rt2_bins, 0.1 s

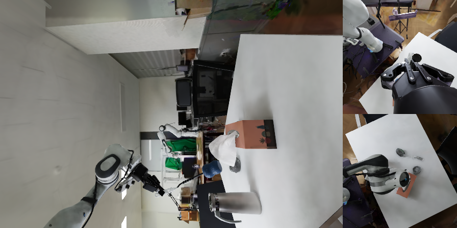R 418 55 469, -47 36 -80, 71 70 -10, 10. Camera 97 -619 368, 82 57 7, 5 6 -100

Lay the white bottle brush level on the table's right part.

0 127 123 117 120 125 123 255
